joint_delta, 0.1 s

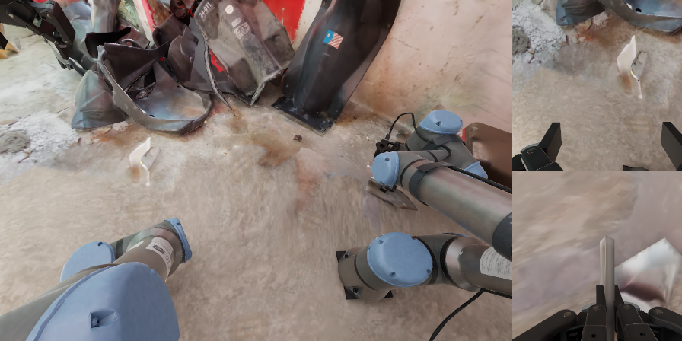R joints -89 -68 -146 -57 89 -52, 263 -482 68, -2 -3 -100, 80 -60 0, 7. L joints -67 -60 -90 -99 99 21, 324 388 513, 25 27 -93, 10 -96 -25, 87. Camera -110 6 749, 56 -5 -83, -4 -100 3

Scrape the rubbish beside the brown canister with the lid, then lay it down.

R472475513516498402493 L500500500500500500501
